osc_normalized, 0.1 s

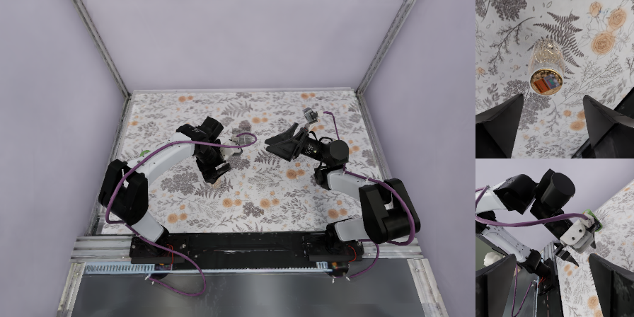R 253 -75 288, 29 92 24, 74 -6 -67, 86. L 243 126 115, 8 -29 -95, -92 -38 4, 71. Camera -196 25 966, 51 0 -86, -1 -100 -1

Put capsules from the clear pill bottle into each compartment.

[-0.002, 0.002, -0.003, -0.005, 0.000, 0.003, -1.00, 0.000, 0.000, 0.000, -0.005, 0.002, 0.004, -0.66]
